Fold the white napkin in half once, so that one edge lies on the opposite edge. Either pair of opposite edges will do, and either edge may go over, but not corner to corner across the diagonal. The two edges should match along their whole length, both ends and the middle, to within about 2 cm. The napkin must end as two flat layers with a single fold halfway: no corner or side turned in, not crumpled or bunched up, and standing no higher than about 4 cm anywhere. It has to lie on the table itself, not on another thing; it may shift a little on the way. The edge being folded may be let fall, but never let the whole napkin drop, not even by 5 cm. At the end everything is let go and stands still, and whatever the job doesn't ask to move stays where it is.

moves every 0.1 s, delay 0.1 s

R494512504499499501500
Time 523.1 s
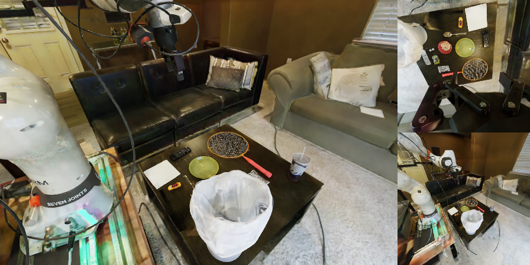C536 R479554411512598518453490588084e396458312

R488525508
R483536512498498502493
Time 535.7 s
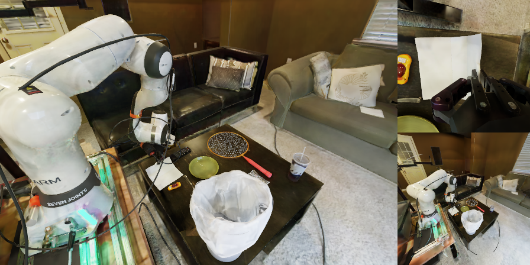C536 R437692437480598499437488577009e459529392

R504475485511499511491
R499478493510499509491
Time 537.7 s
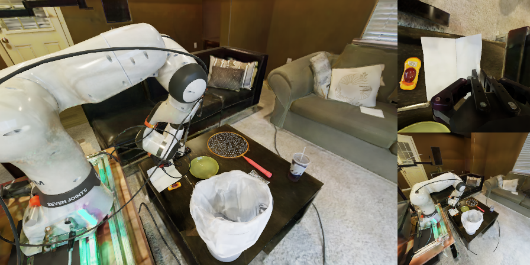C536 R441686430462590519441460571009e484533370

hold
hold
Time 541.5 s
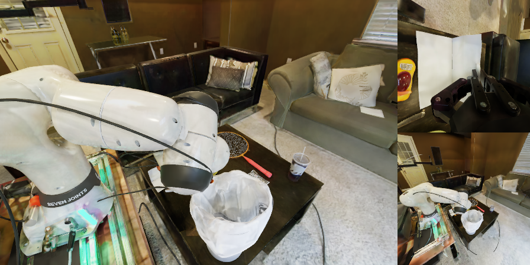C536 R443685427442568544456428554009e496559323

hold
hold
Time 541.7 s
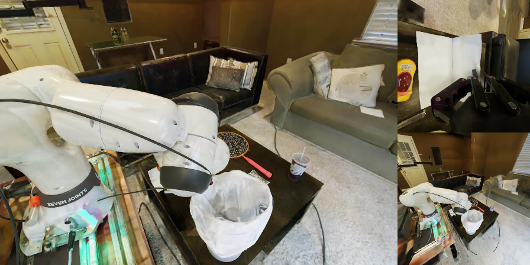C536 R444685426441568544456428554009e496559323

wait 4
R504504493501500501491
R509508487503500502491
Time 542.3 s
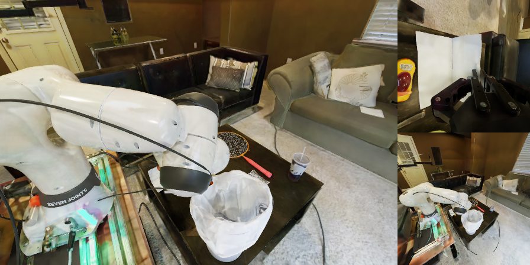C536 R443685426441568544456428554009e496559322

R514512482500500500491
R517515482498501498491e501497497
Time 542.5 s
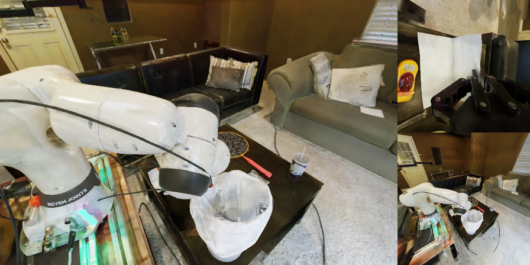C536 R445685424440567544456427553009e496560320

R515516484496501496491e503491510
R509514489496500496491
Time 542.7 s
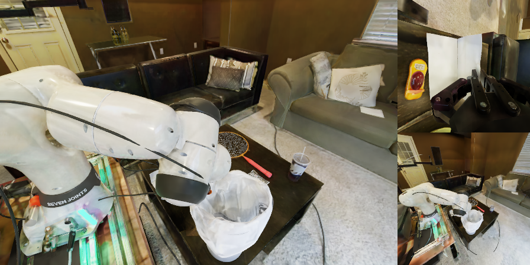C536 R447687421441568544457427554009e495560318

R510513491495499494491
R511513492495499493491
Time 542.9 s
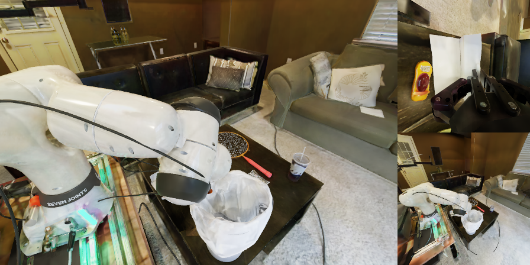C536 R447688420441568543457428555009e496559319

R512513492494500492491
R512513491493500492491e504480533
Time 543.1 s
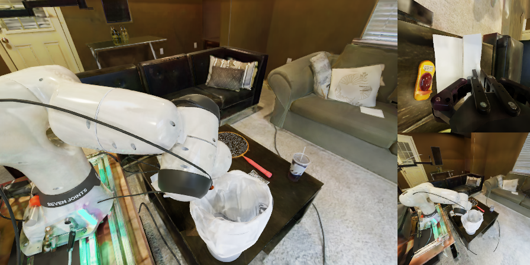C536 R448690420442570541455430555009e496558321

R512512491493501492491e504479534
R512511491493501493491
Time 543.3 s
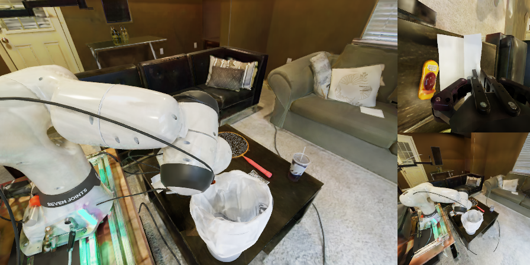C536 R448691419443572540454432557009e496557325

R511509492494500493491
R510506493495500494491
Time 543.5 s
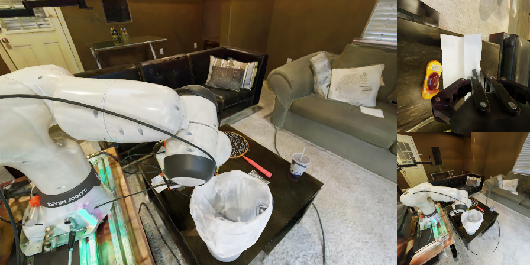C536 R449692418445574538452435558009e497555328

R509504494496501495491
R508503496497502496491
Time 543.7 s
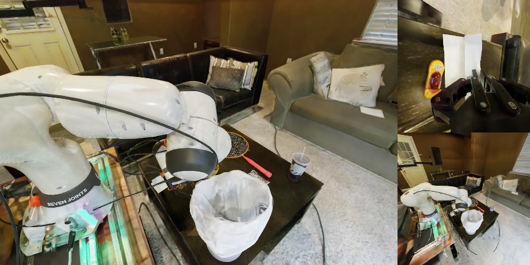C536 R449693418445575536451436559009e497554329

R508502496497502497491
R507502496498502497491
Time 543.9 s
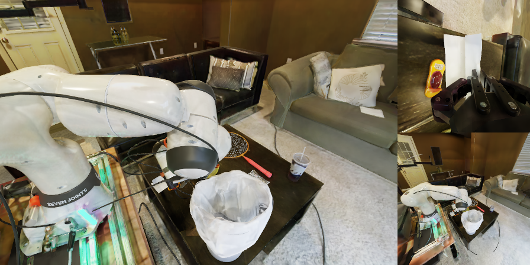C536 R450693418446576536451436559009e497554330

R505501496498501497491
R503500498
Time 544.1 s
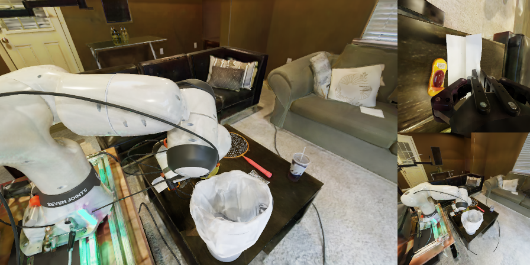C536 R451694417448577536450438560009e497553331

hold
hold
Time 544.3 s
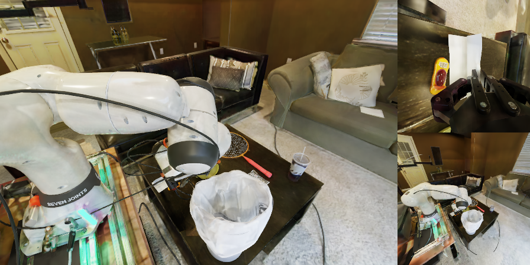C536 R451694417448578536449439561009e497552332

hold
hold
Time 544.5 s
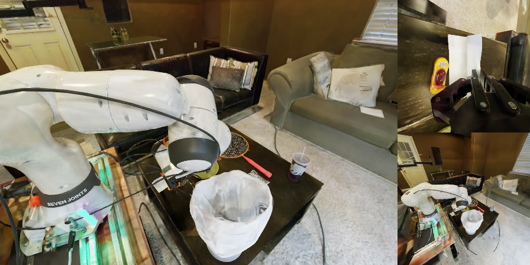C536 R451693417449578535449439561009e497552333

hold
hold
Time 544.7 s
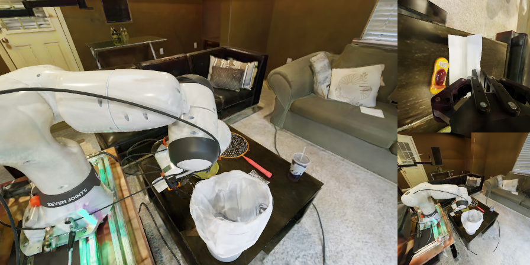C536 R451693417449578535449439561009e497552333

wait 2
R500504500501500501491
R500509500502500502491
R504510495
R508511491501500501491
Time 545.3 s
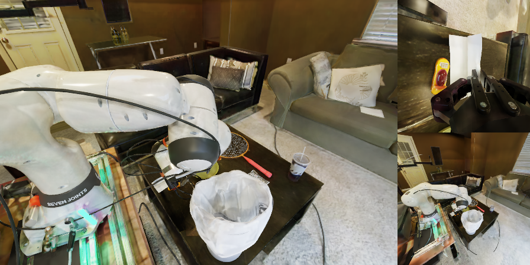C536 R452694416449578535450439562009e497552332

R510513488498500498491e500501502
R511513487495499496491
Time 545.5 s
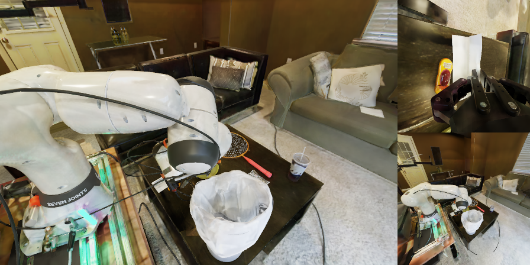C536 R453695414449579535450440563009e497552331

R508511491495498496491
R507511496491497492491
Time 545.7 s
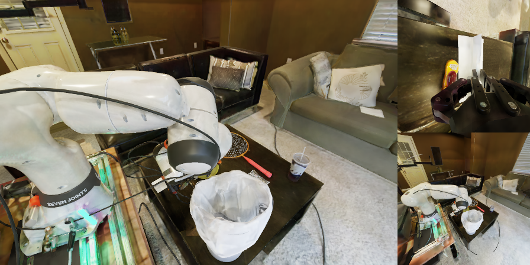C536 R454697412450580534450442564009e497552332

R506511499488497489491
R504509501489498490491
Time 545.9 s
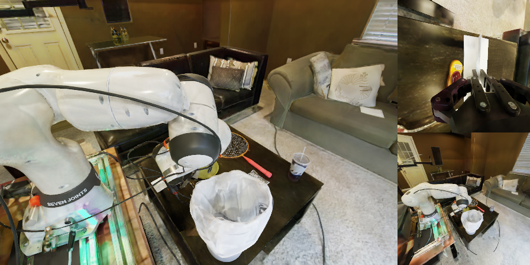C536 R455698411453583530448446566009e496550338

R501507504487497489491
R500506505486498488491
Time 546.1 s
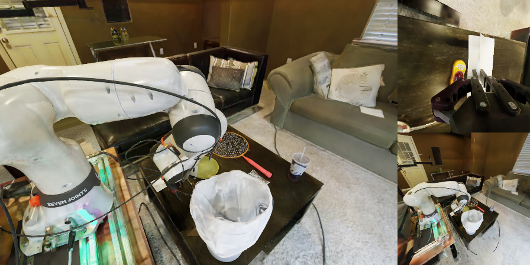C536 R455700411457587525445453569009e494547347

R501505503487499490491
R500504503486499489491
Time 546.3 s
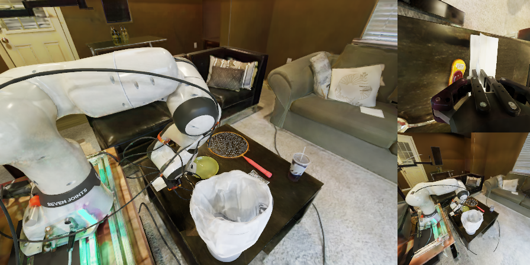C536 R455701412462591519442461572009e491543358

R499502503486499488491
R500502501489499491491
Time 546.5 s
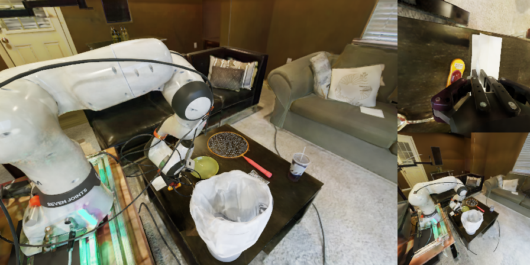C536 R454701413467593513440469574009e485540367

R500501500493499494491
R500500499496499498491
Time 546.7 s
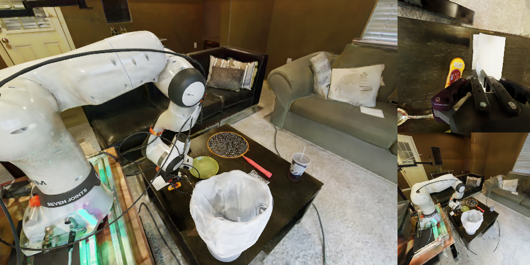C536 R454701414471595508438475575009e481538374

R502501495
R502502493
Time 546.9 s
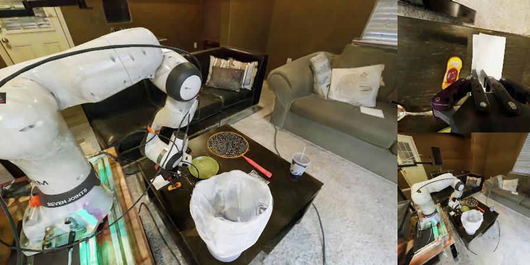C536 R454701414472596508438476575009e479537376

R500502493
R498502496
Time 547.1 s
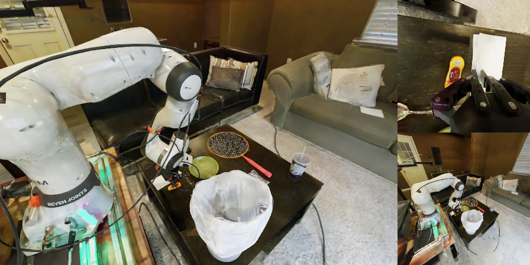C536 R455701413473596507438477575009e480537376

R496501498
R496501500
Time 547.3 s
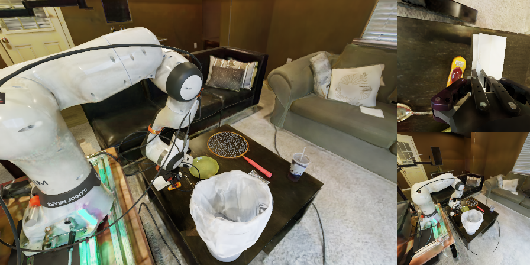C536 R455701413472596507439477575009e480537375

R496501500
R497501501
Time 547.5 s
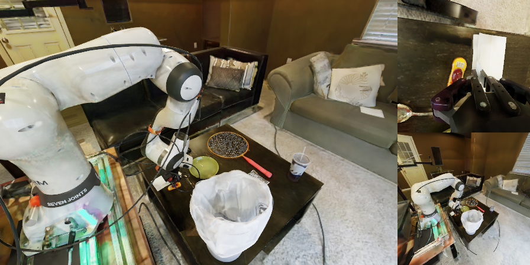C536 R455701412472596507439477575009e480537375

R498501502
R499501503
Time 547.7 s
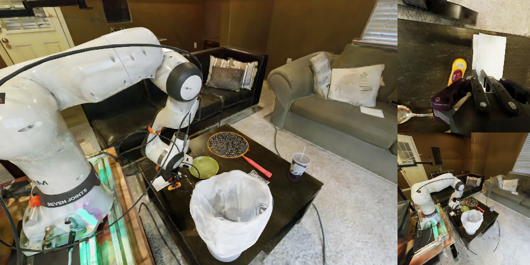C536 R454701412472596506439477575009e480537375

R500501502
R501501502
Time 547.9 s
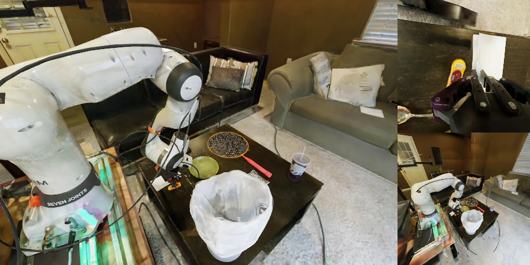C536 R454701412471596506438477575009e480537375

R501501502
R501501501
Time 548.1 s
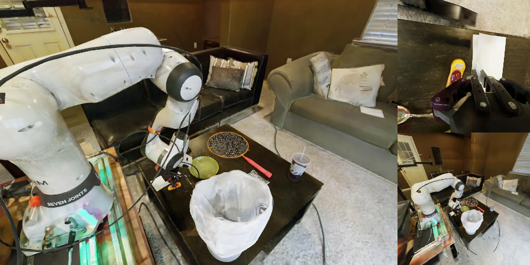C536 R454701412471596506438476575009e480537375

hold
hold
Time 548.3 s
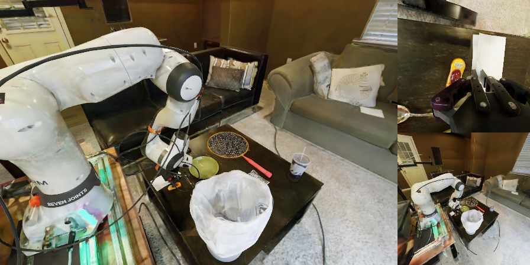C536 R454701413471596506438476575009e480537375

hold
hold
R499501501501500500514
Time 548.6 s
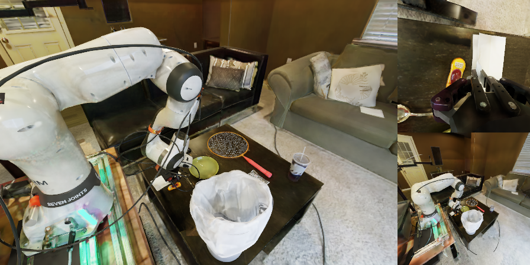C536 R454701413471596506438476575009e480537375

R498500502501500500511
R498493503500500500521
